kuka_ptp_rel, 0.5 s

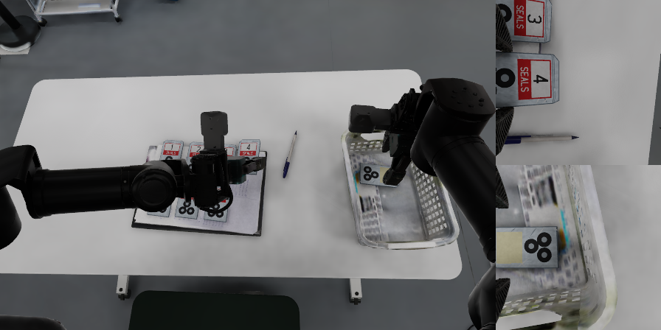R joints -77 -63 92 -71 -6 14 69, 481 -477 74, -1 4 -100, 99 -12 -1, 71. L joints -70 9 -99 -83 121 -2 58, 504 -144 60, 54 -24 -80, -10 -97 22, 57. Camera 133 -214 858, 41 8 -91, 3 -100 -7

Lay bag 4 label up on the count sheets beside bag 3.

R: PTP_REL {A1 1.08, A2 0.52, A3 0.54, A4 0.63, A5 0.98, A6 0.40, A7 -2.46}
R: GRIP(71.6)
L: PTP_REL {A1 -0.45, A2 -2.36, A3 0.14, A4 4.06, A5 2.05, A6 2.25, A7 0.81}
L: GRIP(42.0)
